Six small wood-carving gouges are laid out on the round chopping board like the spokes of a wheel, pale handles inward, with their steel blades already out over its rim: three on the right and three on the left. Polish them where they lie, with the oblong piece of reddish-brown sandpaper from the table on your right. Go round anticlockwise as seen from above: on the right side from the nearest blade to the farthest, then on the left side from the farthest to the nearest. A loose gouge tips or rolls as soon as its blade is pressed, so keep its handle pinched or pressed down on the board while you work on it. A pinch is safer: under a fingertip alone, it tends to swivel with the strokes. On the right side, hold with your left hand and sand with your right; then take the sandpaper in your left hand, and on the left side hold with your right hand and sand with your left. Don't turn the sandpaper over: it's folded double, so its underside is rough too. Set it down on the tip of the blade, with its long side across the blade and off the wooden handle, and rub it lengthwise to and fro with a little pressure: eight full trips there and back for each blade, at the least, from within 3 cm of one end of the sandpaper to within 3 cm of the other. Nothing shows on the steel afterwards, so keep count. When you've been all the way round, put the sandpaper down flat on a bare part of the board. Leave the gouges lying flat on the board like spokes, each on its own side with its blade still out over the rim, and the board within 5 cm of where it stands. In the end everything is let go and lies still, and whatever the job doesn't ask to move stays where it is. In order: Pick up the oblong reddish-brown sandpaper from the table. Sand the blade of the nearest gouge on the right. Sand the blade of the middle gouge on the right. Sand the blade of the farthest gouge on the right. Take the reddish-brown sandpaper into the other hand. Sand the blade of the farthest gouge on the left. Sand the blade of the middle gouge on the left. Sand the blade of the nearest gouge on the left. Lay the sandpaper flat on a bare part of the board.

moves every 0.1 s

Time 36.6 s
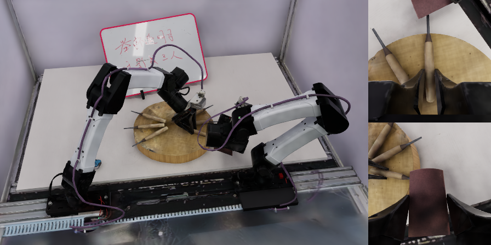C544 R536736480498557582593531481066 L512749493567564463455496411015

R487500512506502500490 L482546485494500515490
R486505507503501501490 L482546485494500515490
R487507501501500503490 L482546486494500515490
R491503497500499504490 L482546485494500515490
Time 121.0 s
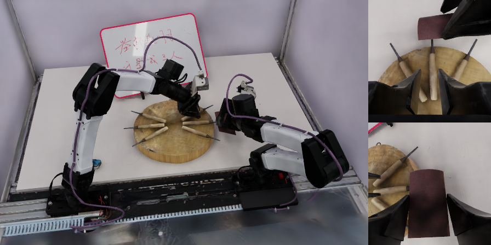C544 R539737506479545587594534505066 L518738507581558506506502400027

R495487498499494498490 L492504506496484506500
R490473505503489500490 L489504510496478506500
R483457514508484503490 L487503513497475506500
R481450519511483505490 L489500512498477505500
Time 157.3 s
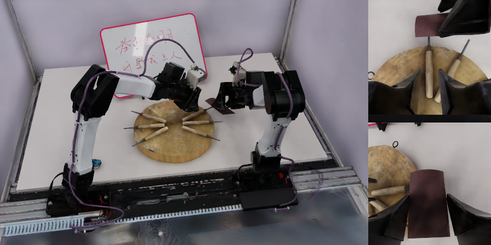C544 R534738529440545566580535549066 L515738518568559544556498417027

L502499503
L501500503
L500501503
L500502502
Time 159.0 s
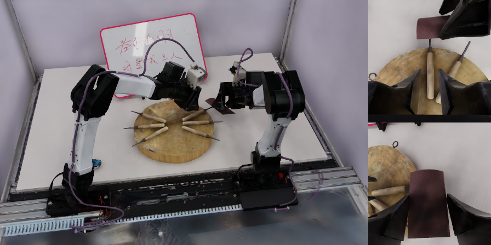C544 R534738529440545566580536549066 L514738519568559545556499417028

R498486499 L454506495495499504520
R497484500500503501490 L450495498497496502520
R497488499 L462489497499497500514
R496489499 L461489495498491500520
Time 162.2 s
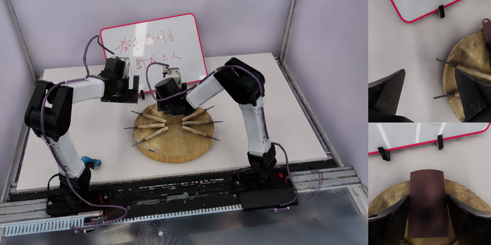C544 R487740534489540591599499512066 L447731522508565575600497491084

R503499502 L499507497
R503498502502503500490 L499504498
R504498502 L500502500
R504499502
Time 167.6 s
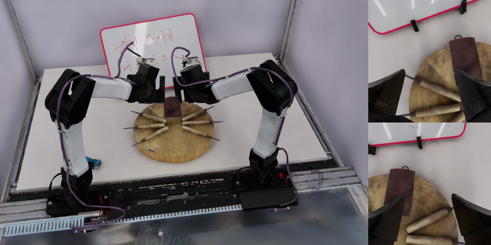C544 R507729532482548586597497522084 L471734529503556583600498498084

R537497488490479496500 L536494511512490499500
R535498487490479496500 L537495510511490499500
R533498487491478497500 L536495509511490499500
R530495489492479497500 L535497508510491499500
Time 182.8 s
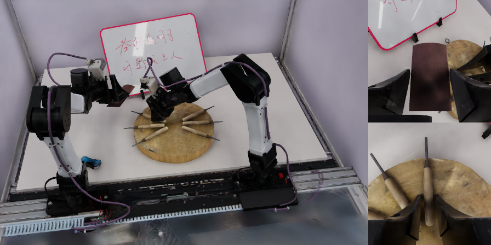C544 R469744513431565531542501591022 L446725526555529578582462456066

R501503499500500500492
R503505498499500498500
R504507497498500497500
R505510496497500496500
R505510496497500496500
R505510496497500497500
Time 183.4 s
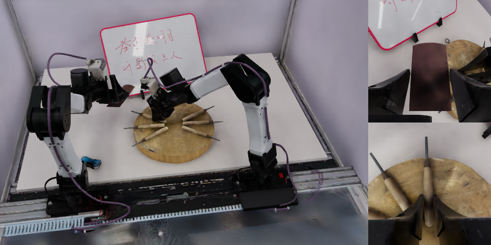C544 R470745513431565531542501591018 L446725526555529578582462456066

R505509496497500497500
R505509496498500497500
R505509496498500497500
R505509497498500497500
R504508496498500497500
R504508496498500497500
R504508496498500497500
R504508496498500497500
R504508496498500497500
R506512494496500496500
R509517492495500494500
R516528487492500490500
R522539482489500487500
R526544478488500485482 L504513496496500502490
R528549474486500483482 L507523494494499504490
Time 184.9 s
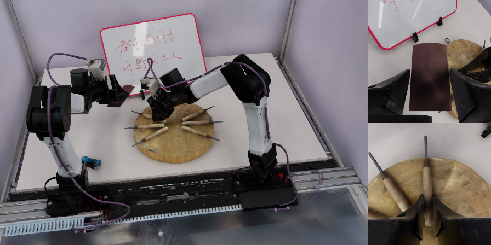C544 R470745514431565532542500591015 L446726525555530578582462457066

R529550473485500483486 L508527492493499505490
R529550473485500483486 L508529493493499506490
R529550473485499483486 L507524494494499507490
R529550473486500483490 L505520496496498507490
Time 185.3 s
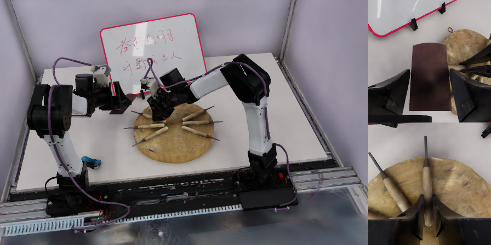C544 R470745514431565532542500591015 L448733522554537575583461460066

R529550473486500483490 L503517496497498507490
R529550473486500483490 L502514497498499506490
R529550473485500483490 L501513498498499505490
R529550473485499483490 L502512499498499505490
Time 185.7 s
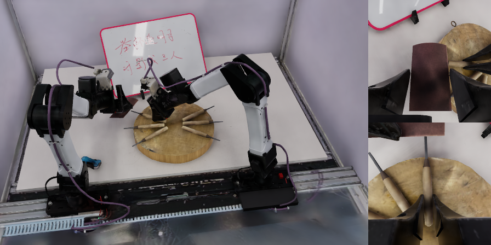C544 R470745514431565532542500591015 L448737521552541575585463462066

R529550473485499483490 L503512498498500505490
R529550473485500483490 L504512497498500505490
R529550473486500483490 L503510497499500505490
R529550473485500483490 L502508498499500504490
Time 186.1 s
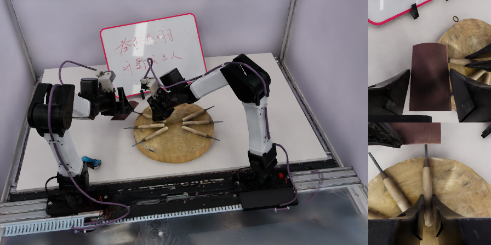C544 R470745514431565532542500591015 L449740520551544574585464463066

R529550473485500483490 L501505500500500504490
R529550473485500483490 L501504501500500503490
R529550473486500483490 L501503501500500503490
R529550473486500483490 L501502501
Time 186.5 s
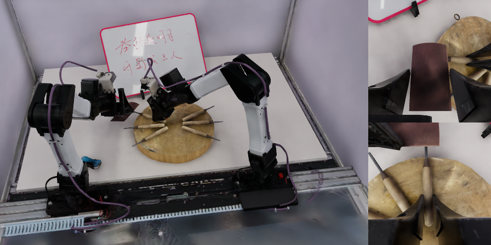C544 R470745514431565532542500591015 L449741520550546573586465463066

R529550473486500483490 L501501501
R529550473485500483490
R529550473485499483490 L500499502
R529550473485499483490 L500498502
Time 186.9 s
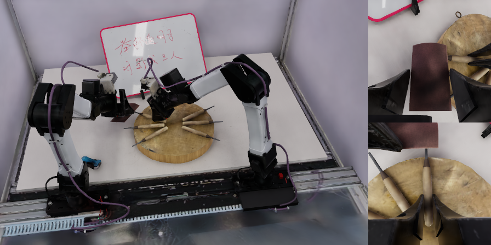C544 R470745514431565532542500591015 L449742519550547573587466463066

R529550473485500483490 L501498502
R529550473486500483490 L501497502
R529550473485500483490 L501497502
R529550473486500483490 L500497502
R529550473485500483490 L500497502
R529550473485500483490 L500497502
R529550473485500483490 L500497502
R529550473486500483490 L500497502
R529550473485500483490 L501498501
R529550473485500483490
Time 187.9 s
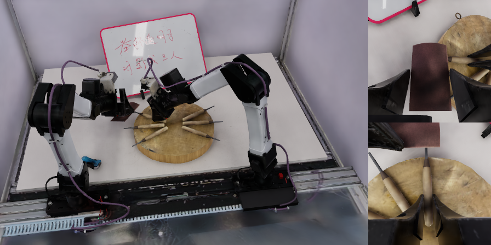C544 R470745514431565532542500591015 L449741520550546573587467463066

R529550473485499483490
R529550473485500483490
R529550473486500483490 L501502498
R529550473485500483490 L501504497499500500490
R529550473485500483490 L502506496498500500490
R529550473485500483490 L502508494497501500490
R529550473486500483490 L502509494497501500490
R529550473486500483490 L502509494497501500490
R529550473485500483490 L502509493497501500490
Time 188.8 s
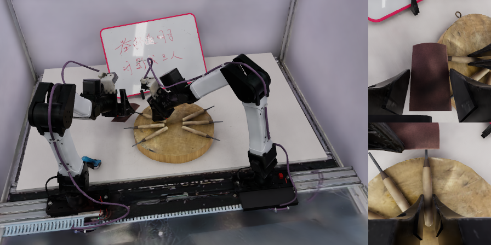C544 R470745514431565532542500591015 L449742520550547573586466463066

R529550473485499483490 L502509492497501500490
R529550473485499483490 L502509492497501500490
R529550473485500483490 L502510491496501500490
R529550473485500483490 L502511491496501500490
R529550473485500483490 L503512490496501500490
R529550473486500483490 L503512490496501500490
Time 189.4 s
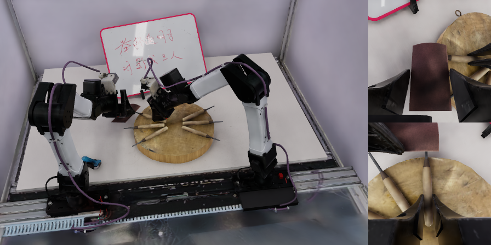C544 R470745514431565532542500591015 L450742519550548572586466462066

R529550473486500483490 L502512489495501500490
R529550473486500483490 L501513489495501500490
R529550473485500483490 L501514489495501500490
R529550473485499483490 L501513489495501500490
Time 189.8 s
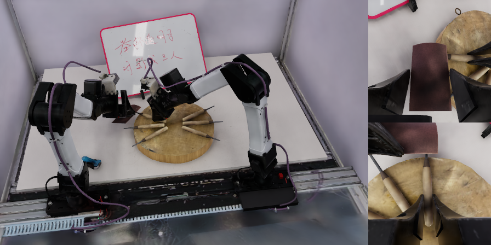C544 R470745514431565532542500591015 L450743519550549572586466463066

R529550473485499483490 L502513488495501500490
R529550473485500483490 L502513488495501500490
R529550473485500483490 L502514488495501500490
R529550473485500483490 L502514487495501500490
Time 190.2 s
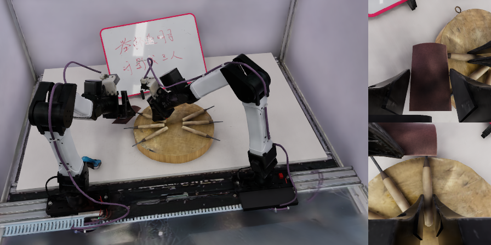C544 R470745514431565532542500591015 L450744518551549571586466463066

R529550473486500483490 L502515487495501500490
R529550473486500483490 L502515486495501500490
R529550473486500483490 L502515486494501500490
R529550473485500483490 L502516485494501499490
R529550473485499483490 L502517485494501500490
R529550473485499483490 L503518484493502500490
R529550473485500483490 L503519483493502500490
R529550473485500483490 L503520482493502500490
R529550473485500483490 L503521482492502500490
R529550474486500483490 L503521481492502500490
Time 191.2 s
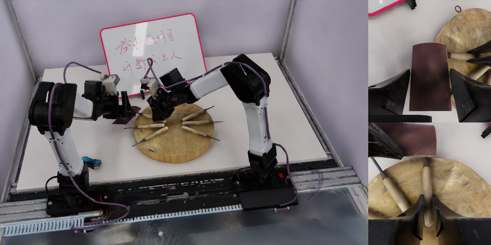C544 R470745514431565532542500591015 L450744518551549571586466462066

R529550473486500483490 L503522480491502500490
R529550473486500483490 L500500500500500500490
R529550473485500483490
R529550473485500483490
R529550473485499483490
R529550473485500483490 L496506502502498500490
R529550473485500483490 L492511505504495500490
R529550473485500483490 L493511499502497500490
R529550473486500483490 L495510491500499500490
R529550473486500483490 L498507494499499500490
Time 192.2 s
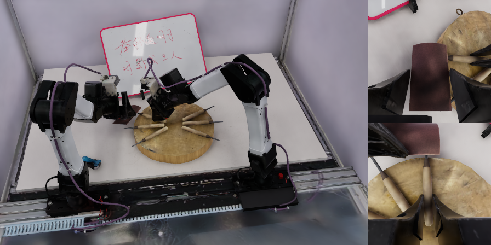C544 R470745514431565532542500591015 L450745520550547573586467462066

R529550473485500483490 L501506500499498499490
R529550473485500483490 L506504514503498498490
R529550473485499483490 L511503528506497497490
R529550473485500483490 L515501536509497496490
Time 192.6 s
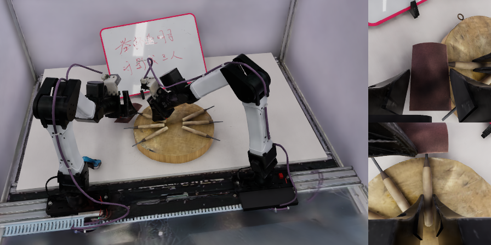C544 R470745514431565532542500591015 L452745525550544575586467461066

R529550473485500483490 L518499539509498495490
R529550474486500483490 L519498539509498495490
R529550474486500483490 L517498534507499495490
R529550473486499483490 L508505509500500498490
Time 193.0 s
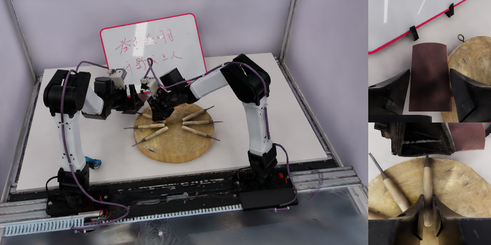C544 R470745514431565532542501591015 L457745537551536578585468459066

R529550473486499483490 L497511484494502500490
R529550473486499483490 L489514465490502502490
R529550473486499483490 L484517451486502503490
R529550473486500483490 L483520444484503504490
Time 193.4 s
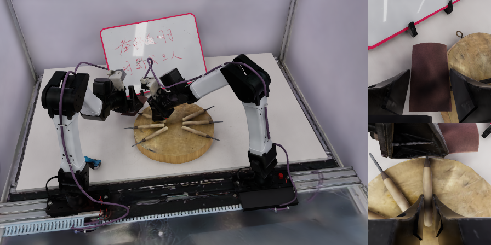C544 R470745514431565532542501591015 L456745532551538577585468460066

R530550474486500483490 L480519441483503504490
R530550474486500483490 L479517441484503504490
R529550473485499483490 L482515446486503503490
R529550473485500483490 L492509471492501501490
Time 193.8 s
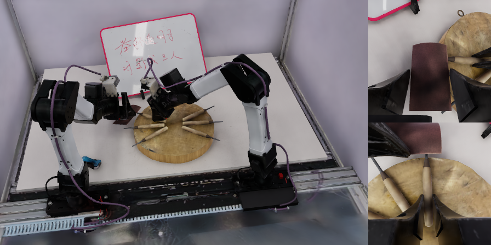C544 R470745514431565532542500591015 L450745520550546574587467462066

R529550473485500483490 L502504497498499500490
R529550473485500483490 L511503518503499498490
R530550473486500483490 L514501532506498496490
R530550473486500483490 L517499537508498495490
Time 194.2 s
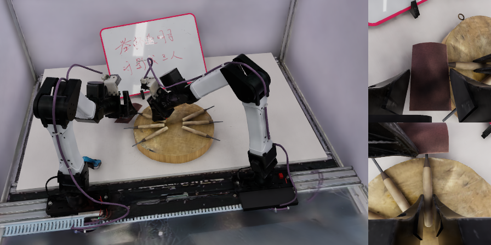C544 R470745514431564532542501591015 L452746525550544575586467461066

R530550473486500483490 L519498538509498495490
R529550473485499483490 L520497539509498495490
R530550473485499482490 L518497534507499496490
R530550473485499482490 L507504509501501498490
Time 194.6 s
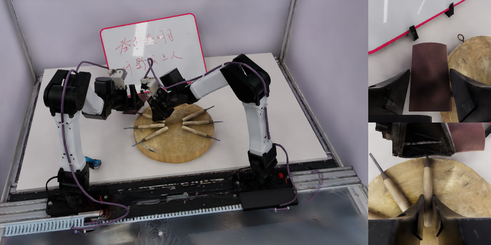C544 R470745514430564532542501591015 L457745537551536578585468459066

R530550474486499482490 L496511484494502500490
R530550474486500482490 L488514465490502502490
R530550474486500482490 L483517452487502503490
R530550474485500482490 L483519444485503504490
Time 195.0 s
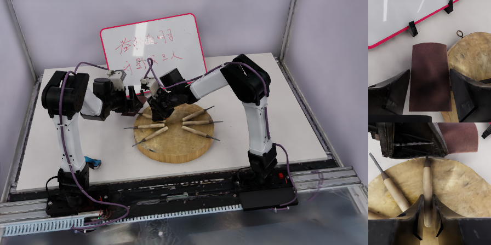C544 R470745514430564532542500591015 L455745532551538577586468460066

R530550473485499482490 L481519441484503504490
R529550473485499483490 L480516441484503504490
R530550473485500483490 L482515446486503503490
R530550473485500482490 L492509472492501501490
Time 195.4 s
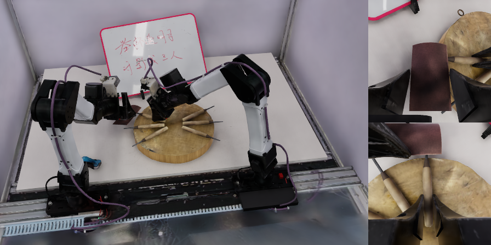C544 R470745514430564532542500591015 L450745520549546574587467462066

R530550473485500482490 L502503498498499499490
R530550473485500482490 L510502518503499498490
R530550473485500482490 L515500532506498496490
R530550473485500482490 L517499537508498495490
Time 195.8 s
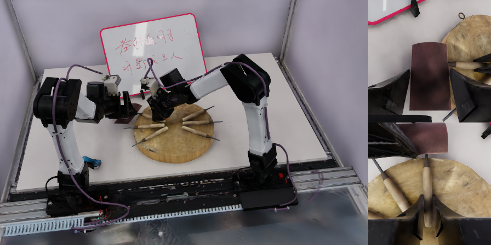C544 R470745514430564532542500591015 L452746525550544575586467462066

R530550473485500482490 L519497539509498495490
R530550473485499482490 L519497540509498495490
R530550473485499482490 L517497534508499496490
R530550473485499482490 L507504509501501498490
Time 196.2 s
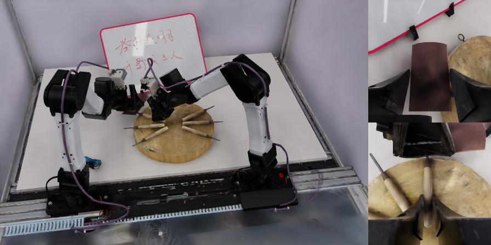C544 R469745513430564532542501591015 L457746537551536578585468459066

R530550473485499482490 L497511484494502500490
R530550473485500482490 L489514465490502502490
R530550474485500482490 L484517451486502503490
R530550474485500482490 L483520444484503504490
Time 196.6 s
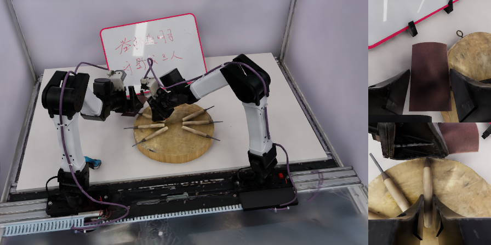C544 R469745513430564532542501591015 L456746532551538577586468460066

R530550473485500482490 L480519442484503504490
R530550473485500482490 L479516442485503504490
R530550473485500482490 L482514446486503503490
R530550473485500482490 L492507472492501501490
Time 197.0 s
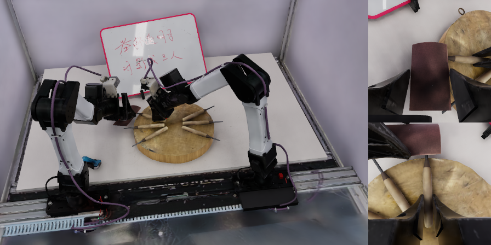C544 R469745514430564532542500591015 L450746519550547573587467462066

R530550473485500482490 L502501498498499499490
R530550473485499482490 L510500519504499497490
R530550473485499482490 L514499533507498496490
R530550473485499483490 L517497539510498495490
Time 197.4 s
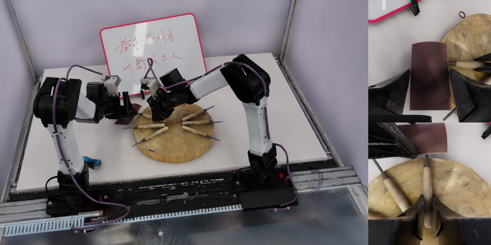C544 R469745514430564532542500591015 L452747525550544574586467462066

R530550473485500482490 L519495541510498495490
R530550473485500482490 L520495541510498495490
R531550474485500482490 L518496535508498496490
R530550473485499482490 L508504509501500498490
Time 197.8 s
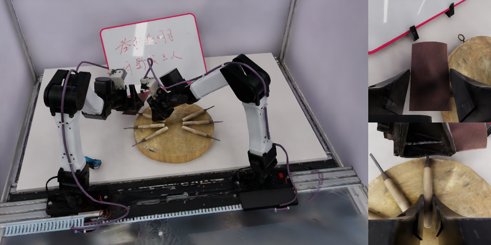C544 R469745513430564532542501591015 L457746537551536578585468459066

R530550473485499482490 L497512484494502500490
R530550473485499482490 L488514465490502502490
R531550474485500482490 L483517451486502503490
R531550474486500482490 L482520443484503504490
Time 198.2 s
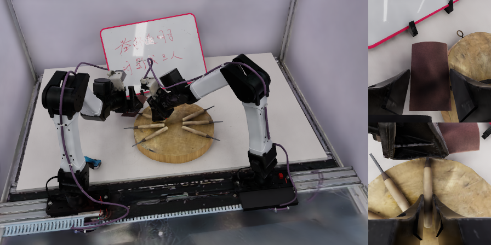C544 R469745513430564532542501591015 L456746532551539577586467460066

R531550474486500482490 L481519441484503504490
R531550474485500482490 L480515442485503504490
R530550473485500482490 L482513448487503503490
R530550473485499482490 L492506474493501501490
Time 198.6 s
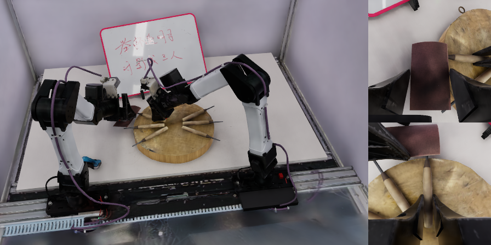C544 R469745514430564532542500591015 L450747519550547573587467463066

R530550473485500482490 L502500500499499499490
R530550473485500482490 L511498521505499497490
R531550473485500482490 L515496535508498496490
R530550473485500482490 L517495539511498495490
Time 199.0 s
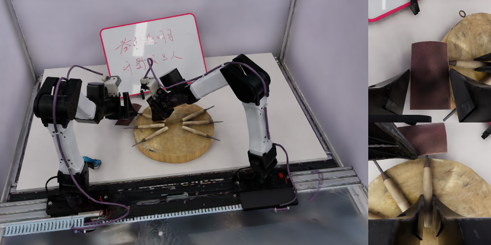C544 R469745514430564532542500591015 L452747524550545574586467462066

R530550473485499482490 L518494541511498495490
R530550473485499482490 L519494541510498495490
R531550473485499482490 L517496536508498496490
R531550473485499482490 L508504509501500498490
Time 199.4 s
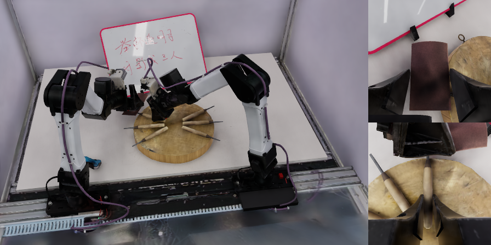C544 R469745514430564532542501591015 L457746537551536578585468459066

R531550474486499482490 L497512483494502500490
R531550474486499482490 L489515464490502502490
R531550474485499482490 L484518451486502503490
R531550474485500482490 L483520444484503504490
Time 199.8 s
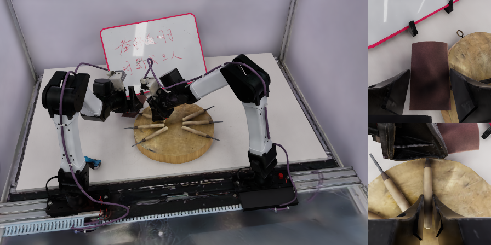C544 R469745514430564532542500591015 L456746532551538577586468460066

R531550474485500482490 L481519442483503504490
R531550474485500482490 L480515443485503504490
R531550473485500482490 L482512448487503503490
R531550473485500482490 L487497465493501496490
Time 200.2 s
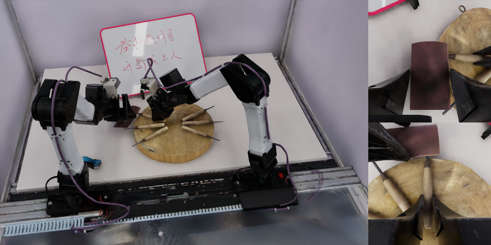C544 R469745514430564532542500591015 L450747519550548572587466463066

R531550473485500482490 L492482483499499490490
R531550473485500482490 L497483496502499492490
R531550473485500482490 L501488501502500496490
R531550473485500482490 L504495503502501500490
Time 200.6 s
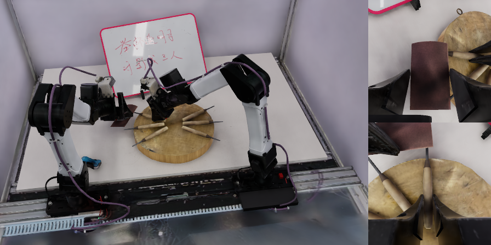C544 R469745514430564532542500591015 L448744518550546574586463464066

R531550473485500482490 L503496506502501502490
R531550473485500482490 L502495507
R531550473485499482490 L502497508
R531550473485499482490 L501499507500500503490
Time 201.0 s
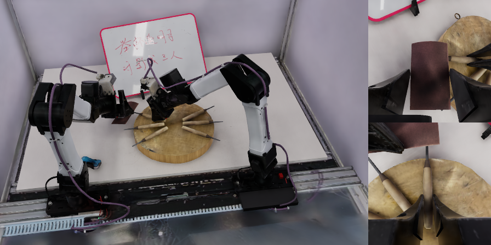C544 R469745514430564532542500591015 L449742520551544574586464463066

R531550473485499482490 L501501506500500503490
R531550473485500482490 L501500505500500503490
R531550473485500482490 L500501503
R531550473485500482490 L499502501
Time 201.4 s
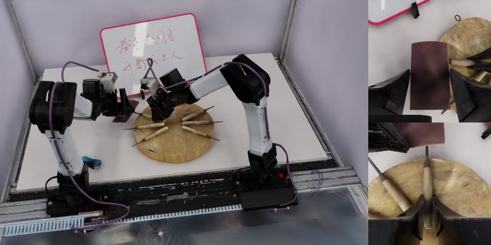C544 R469745514430564532542500591015 L449742521550545574586465462066

R531550473485500482490 L499502500
R531550473485500482490 L499502500
R531550473485500482490
R531550473485500482490
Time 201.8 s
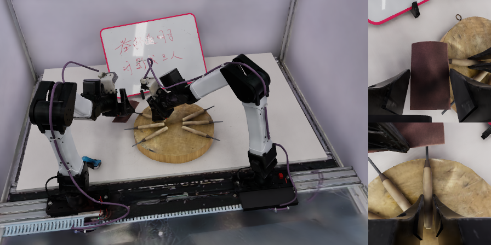C544 R469745514430564532542500591015 L449742521550545574586466463066

R531550473485499482490
R531550473485499482490
R531550473485500482490
R531550473485500482490
R531550473485500482490 L495478512498504494490
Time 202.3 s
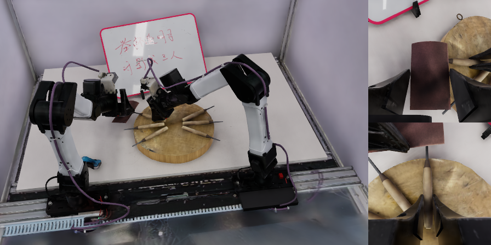C544 R469745514430564532542500591015 L449742521550546574586466463066

R531550473485500482490 L490457523496507488490
R531550473485500482490 L494468518493507490490
R531550473485500482490 L499493502490506495490
R531550473485499482490 L509522482486506498490
